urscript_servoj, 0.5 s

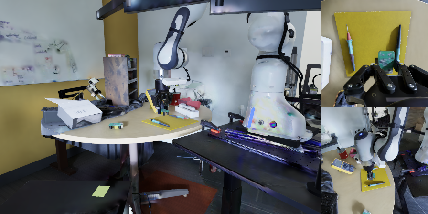R joints 8 22 5 -139 -8 160 15, 469 117 59, -1 -1 -100, -6 100 -1, 43. Camera -335 761 304, 77 -60 -21, -62 -79 -1
servoj([0.1386, 0.3829, 0.0906, -2.4286, -0.1314, 2.7909, 0.2676])
rq_move(131)

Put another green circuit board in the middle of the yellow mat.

servoj([0.0837, 0.3929, 0.0787, -2.5153, -0.1337, 2.9001, 0.1744])
rq_move(249)
